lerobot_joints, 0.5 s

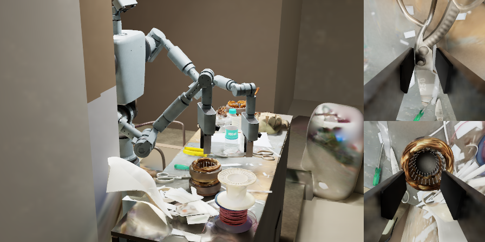R joints 145 -101 -95 -83 -3 139 -20, 480 -180 191, -1 0 -100, 49 -87 0, 50. L joints -142 -105 143 -53 -32 96 -77, 609 75 81, 1 0 -100, 45 -89 0, 31. Camera 948 -1737 902, -32 88 -34, 94 34 0
{"right_j1.pos": 144.7, "right_j2.pos": -101.0, "right_j3.pos": -95.0, "right_j4.pos": -83.1, "right_j5.pos": -3.4, "right_j6.pos": 138.6, "right_j7.pos": -20.3, "right_grip.pos": 57, "left_j1.pos": -141.8, "left_j2.pos": -104.8, "left_j3.pos": 143.3, "left_j4.pos": -52.6, "left_j5.pos": -32.4, "left_j6.pos": 96.1, "left_j7.pos": -77.2, "left_grip.pos": 35}

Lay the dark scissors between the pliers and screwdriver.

{"right_j1.pos": 144.7, "right_j2.pos": -101.0, "right_j3.pos": -95.0, "right_j4.pos": -83.1, "right_j5.pos": -3.4, "right_j6.pos": 138.6, "right_j7.pos": -20.3, "right_grip.pos": 56, "left_j1.pos": -141.2, "left_j2.pos": -100.1, "left_j3.pos": 150.0, "left_j4.pos": -66.7, "left_j5.pos": -38.9, "left_j6.pos": 101.6, "left_j7.pos": -55.8, "left_grip.pos": 18}
